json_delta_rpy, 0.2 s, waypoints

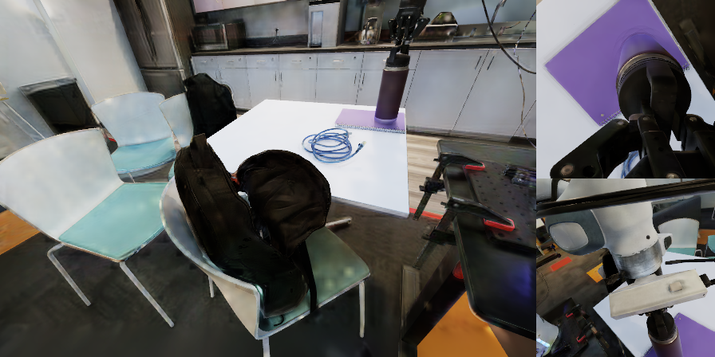R 365 -465 276, 3 0 -100, -80 59 -2, 21. Camera 382 537 393, 40 -70 -59, -89 -44 -8

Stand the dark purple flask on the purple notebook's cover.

{"arm": {"position": {"x": -5.6, "y": 3.4, "z": -8.4}, "rotation": {"roll": 0.2, "pitch": 1.3, "yaw": 27.3}, "grip": 0.00}}
